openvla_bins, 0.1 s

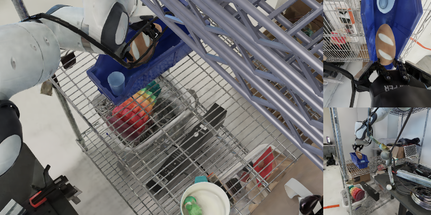R -27 -213 1192, 34 14 93, -66 -67 34, 48. Camera 1140, 0 -45 -89

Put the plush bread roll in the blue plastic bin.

128 131 134 128 127 128 22
